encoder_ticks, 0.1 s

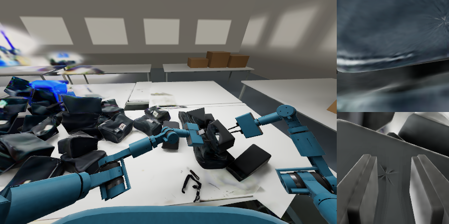R joints 150 -64 71 69 67 -92 -103, 613 -438 212, 35 57 -74, -74 -32 -59, 18. L joints -131 -114 151 -55 -46 29 42, 567 -253 208, 25 -89 -37, -94 -14 -32, 68. Torso joints 269. Base. Camera 56 2 744, 83 0 -56, 0 -100 0
3750,1324,2854,2837,2809,1002,875,18,561,746,3769,1418,1528,2376,2530,68,269,0,0,2048

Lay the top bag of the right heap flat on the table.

3744,1320,2852,2853,2805,1003,890,18,544,737,3787,1452,1496,2349,2537,68,269,0,0,2048
